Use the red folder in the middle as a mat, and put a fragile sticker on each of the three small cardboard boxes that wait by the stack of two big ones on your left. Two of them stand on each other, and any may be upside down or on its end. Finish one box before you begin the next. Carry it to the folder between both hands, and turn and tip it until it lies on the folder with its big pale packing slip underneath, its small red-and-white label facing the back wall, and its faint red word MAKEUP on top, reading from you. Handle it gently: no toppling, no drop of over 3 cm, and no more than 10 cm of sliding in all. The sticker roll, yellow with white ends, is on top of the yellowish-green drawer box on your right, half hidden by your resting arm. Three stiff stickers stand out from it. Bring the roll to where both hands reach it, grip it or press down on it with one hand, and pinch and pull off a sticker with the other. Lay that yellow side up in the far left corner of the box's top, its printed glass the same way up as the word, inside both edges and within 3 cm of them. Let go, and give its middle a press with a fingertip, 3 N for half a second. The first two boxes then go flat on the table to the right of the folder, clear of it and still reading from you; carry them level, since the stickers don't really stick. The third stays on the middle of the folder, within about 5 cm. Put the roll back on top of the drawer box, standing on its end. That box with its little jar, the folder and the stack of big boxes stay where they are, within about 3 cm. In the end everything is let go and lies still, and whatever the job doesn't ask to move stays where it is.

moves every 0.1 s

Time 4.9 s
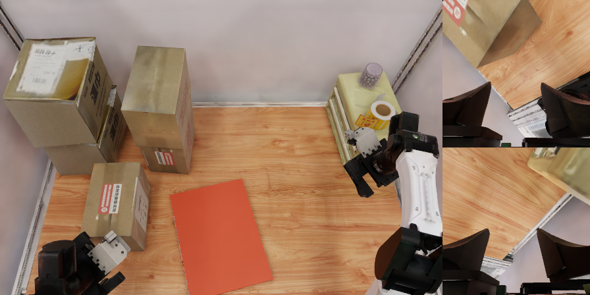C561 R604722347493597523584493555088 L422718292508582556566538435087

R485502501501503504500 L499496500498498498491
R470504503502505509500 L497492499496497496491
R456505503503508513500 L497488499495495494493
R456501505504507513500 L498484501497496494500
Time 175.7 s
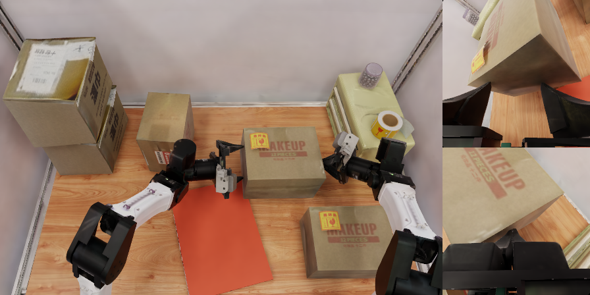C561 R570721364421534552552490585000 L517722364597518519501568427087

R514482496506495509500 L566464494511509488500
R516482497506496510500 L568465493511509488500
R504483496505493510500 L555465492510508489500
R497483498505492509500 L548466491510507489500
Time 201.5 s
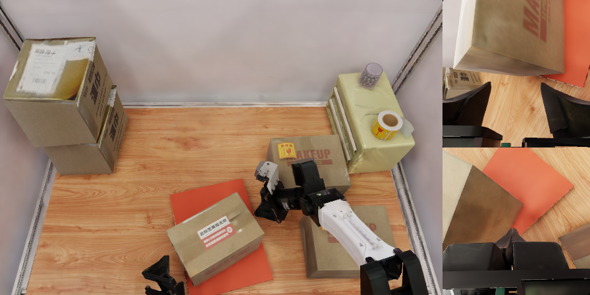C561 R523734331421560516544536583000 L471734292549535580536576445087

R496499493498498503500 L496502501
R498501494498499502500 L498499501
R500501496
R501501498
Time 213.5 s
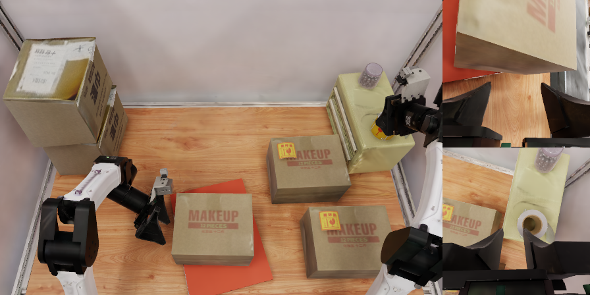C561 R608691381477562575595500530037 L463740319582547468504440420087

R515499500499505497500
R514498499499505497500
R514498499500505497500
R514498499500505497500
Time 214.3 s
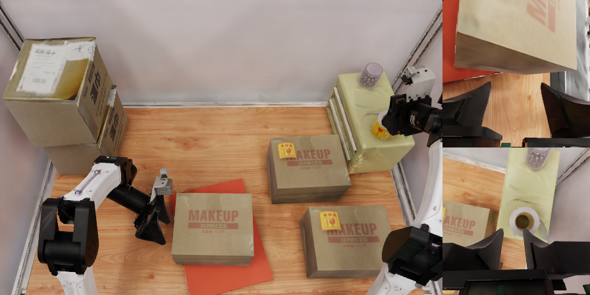C561 R612690381482563576597497525037 L463740319582547468504440420087

hold
hold
R498501501
hold
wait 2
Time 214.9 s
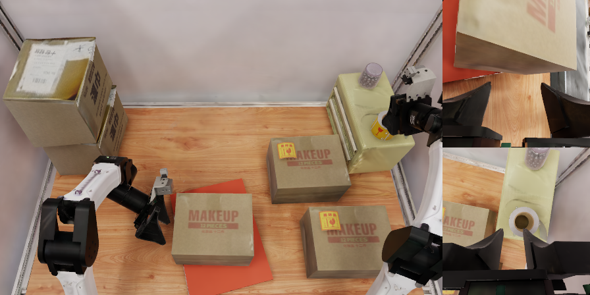C561 R612691381482563576597497525037 L463740319582547468504440420087

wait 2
R500510507499501499500
R500520513498501499500
R501521514497502498500
R500525516497501498500
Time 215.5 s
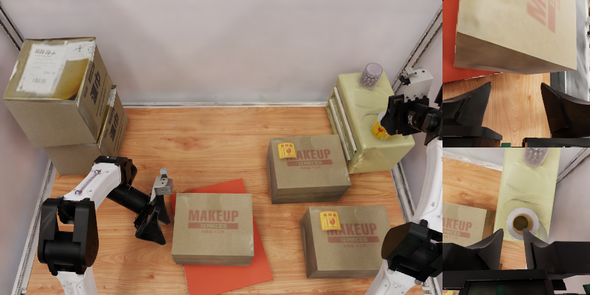C561 R613695383483565574597498524037 L463740319582547468504440420087

R498522515498500498500
R498514513499500498500
R499510512
R500509511
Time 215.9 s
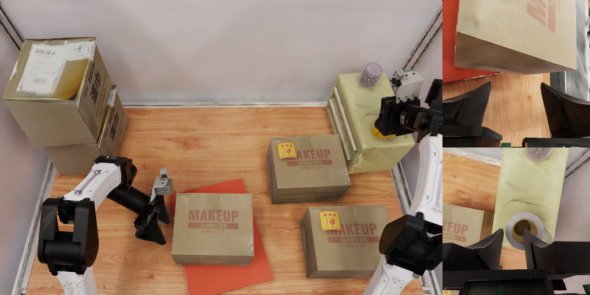C561 R612701385483568572597498524037 L463740319582547468504440420087

R499507510502500498500
R499508508
R499511506
R498514504499500499500
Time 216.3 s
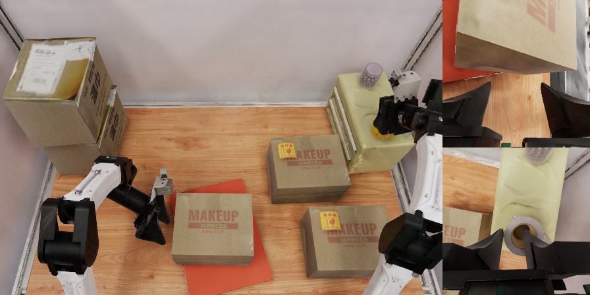C561 R612702387484567573597497524037 L463740319582547468504440420087

R497513502
R498511499
R499511499
R499509497
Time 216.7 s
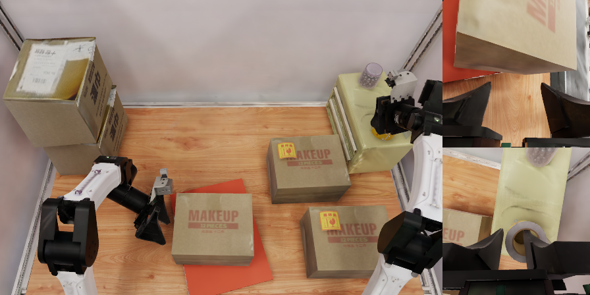C561 R611704389484566573597496525037 L463740319582547468504440420087

R501507495
R501507495
R501507495
R501507495
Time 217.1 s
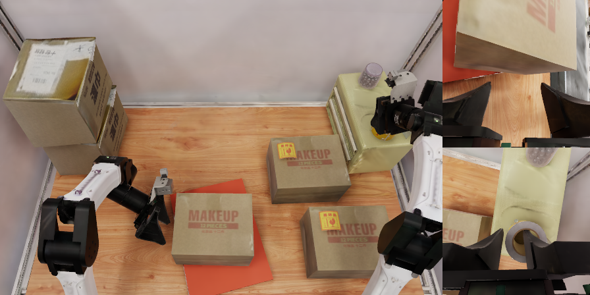C561 R611704389484566574597496525037 L463740319582547468504440420087

R500507496
R500507496497500501500
R500507496497500501500
R500507496497500501500
R499507496497500501500
R498506496497500501500
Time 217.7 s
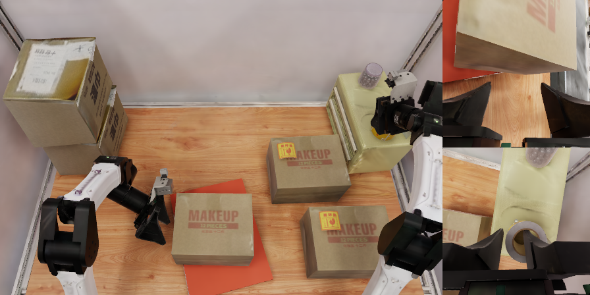C561 R611703389484565574597496525037 L463740319582547468504440420087

R499506496497500501462 L493488505502495502494
R499506496497500501462 L486475510504490504494
R499505496497500501475 L481464514506486506495
R498507497497499501476 L483453517511482508492
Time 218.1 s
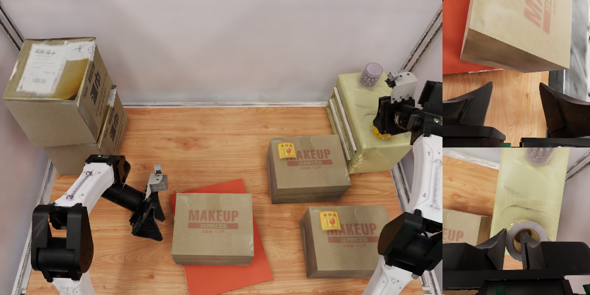C561 R612703388485566574597496524025 L461736320583550473510441420082

R498507496497499501476 L489450518513481510492
R498508496497499502490 L495461515511485509494
R498505495496499502490 L505465514511485508492
R497503495496499502490 L513469514511484508493
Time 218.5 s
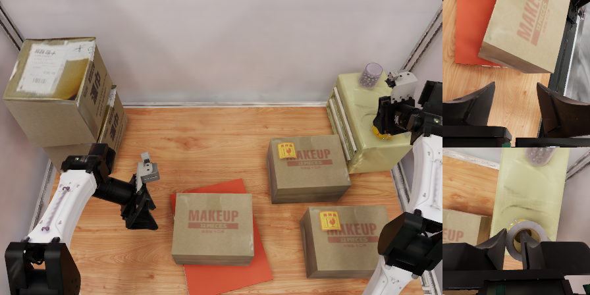C561 R612703388485566574597496524025 L458721324581559493526453416072

R495502495496499502490 L516474514511485507495
R499486489499500502490 L529466516516484506492
R503470483502501503490 L538462520519481504493
R498465479503504503490 L543465520519481502488
